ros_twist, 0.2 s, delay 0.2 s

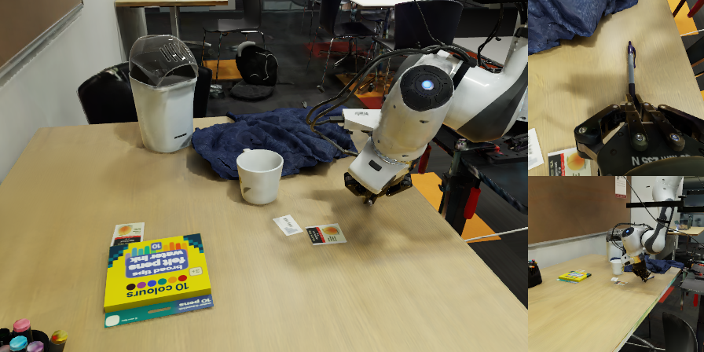R 426 136 17, -10 -49 -87, -98 21 0, 10. Camera 793 786 497, -19 -84 -52, -98 21 1

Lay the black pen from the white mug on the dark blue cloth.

twist: {linear: {x: 0.000, y: 0.000, z: 0.000}, angular: {x: 0.00, y: 0.00, z: 0.00}}
gripper: {position: 0.000}
